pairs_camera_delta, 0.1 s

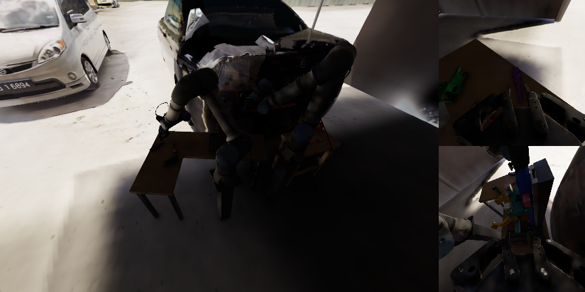R 135 -208 1193, -59 71 38, 3 -45 89, 42. L -474 -63 1279, -49 85 20, -64 -50 58, 35. Camera 1448, 0 -70 -71

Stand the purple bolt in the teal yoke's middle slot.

R: position x=+0 y=+0 z=+0 rotation rx=+0.0 ry=+0.0 rz=+0.0 grip=+1 | L: position x=-12 y=+11 z=+6 rotation rx=+1.1 ry=-5.9 rz=-0.4 grip=-1
